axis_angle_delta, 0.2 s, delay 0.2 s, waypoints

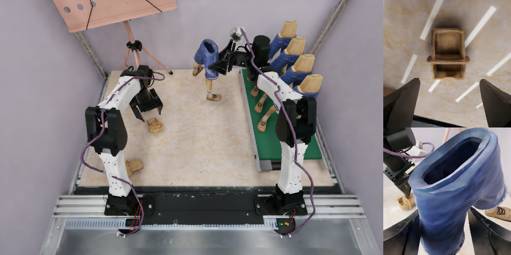R 526 -45 283, 24 97 3, 96 -24 -16, 59. L 393 241 95, 13 8 -99, 49 -87 -1, 76. Camera -117 19 860, 50 3 -87, 0 -100 -4

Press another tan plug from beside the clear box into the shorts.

right position: 0.4 0.0 -5.0; rotation: -0.24 0.97 0.00 6.5; gripper: 1.8
left position: 0.0 0.0 0.0; rotation: 0.58 -0.78 0.22 0.3; gripper: 7.6
